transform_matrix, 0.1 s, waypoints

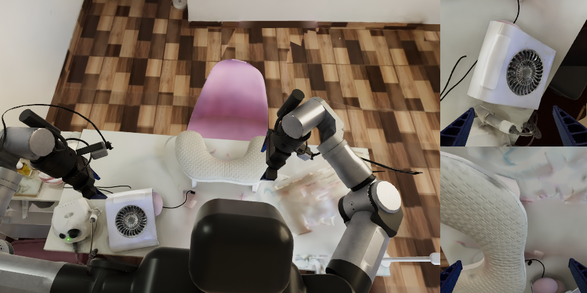R 438 -119 228, -2 19 -98, -100 2 3, 103. L 306 373 258, 2 -41 -91, -81 -54 23, 79. Camera -45 9 1191, 49 2 -87, 7 -100 2
right matrix: -0.024 -0.999 -0.023 0.438 -0.981 0.020 0.194 -0.119 -0.194 0.027 -0.981 0.228; gripper: 0.103
left matrix: 0.581 -0.813 0.019 0.306 -0.737 -0.536 -0.411 0.373 0.345 0.225 -0.911 0.258; gripper: 0.079

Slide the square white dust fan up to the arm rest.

right matrix: -0.019 -1.000 -0.017 0.437 -0.983 0.016 0.182 -0.155 -0.182 0.021 -0.983 0.240
left matrix: 0.507 -0.862 0.016 0.295 -0.816 -0.486 -0.313 0.380 0.278 0.146 -0.949 0.243; gripper: 0.080
